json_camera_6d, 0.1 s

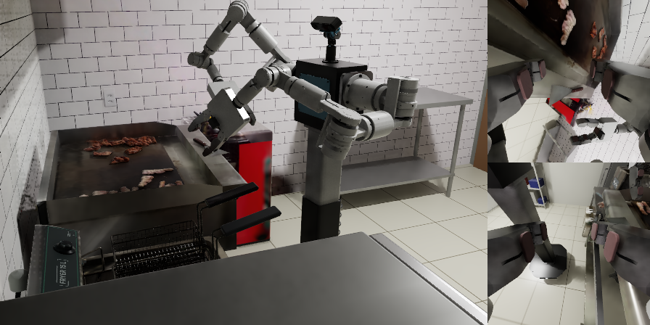R -5 -189 2205, 41 75 -52, -88 17 -44, 101. L -181 -89 1881, -55 46 69, -50 -85 16, 102. Base. Camera 1069, 0 -94 -34
{"right": {"position": [-0.005, -0.189, 2.205], "rotation": [0.247, -0.634, -0.733, -0.880, 0.169, -0.443], "gripper": 0.101}, "left": {"position": [-0.181, -0.089, 1.881], "rotation": [-0.662, 0.260, -0.703, -0.504, -0.849, 0.161], "gripper": 0.102}, "base": [0.000, 0.000, 0.000]}

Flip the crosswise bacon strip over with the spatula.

{"right": {"position": [-0.005, -0.189, 2.205], "rotation": [0.247, -0.634, -0.733, -0.880, 0.169, -0.443], "gripper": 0.101}, "left": {"position": [-0.181, -0.089, 1.880], "rotation": [-0.661, 0.260, -0.703, -0.505, -0.848, 0.161], "gripper": 0.102}, "base": [0.009, -0.005, 0.005]}
